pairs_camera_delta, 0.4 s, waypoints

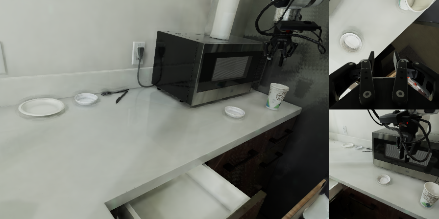R 482 -200 948, -2 91 42, 100 5 -6, 40. Camera 406, 13 -90 -42

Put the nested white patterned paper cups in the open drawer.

position x=+64 y=+31 z=+172 rotation rx=-4.0 ry=+22.8 rz=+8.7 grip=-1
